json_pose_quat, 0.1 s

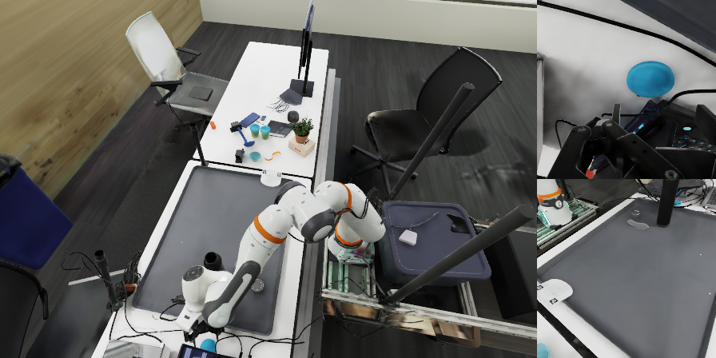R 504 525 65, -12 45 -88, -90 -42 -9, 80. Camera 261 591 1258, 11 -59 -80, -98 -19 1
{"arm": {"position": [0.504, 0.525, 0.065], "rotation": [0.165, -0.825, 0.511, 0.177], "gripper": 0.080}}

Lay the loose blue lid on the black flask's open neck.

{"arm": {"position": [0.515, 0.530, 0.053], "rotation": [0.131, -0.870, 0.416, 0.229], "gripper": 0.079}}
